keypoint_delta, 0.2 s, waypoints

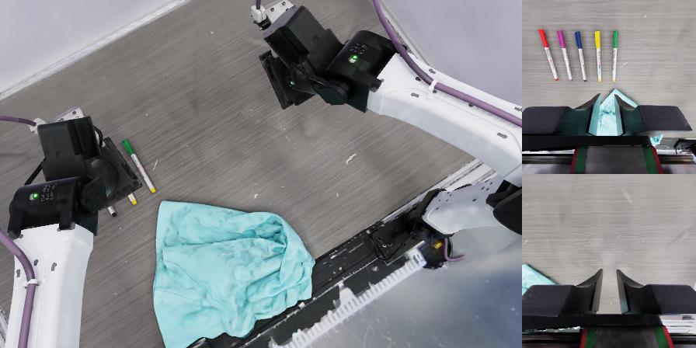R 51 600 282, -30 83 47, 85 0 53, 30. L -260 623 100, -24 90 35, 84 1 54, 29. Camera 752, 0 98 19, 100 0 0

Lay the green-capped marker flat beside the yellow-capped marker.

R500500500497500498504500502 L500498499504499503496499499
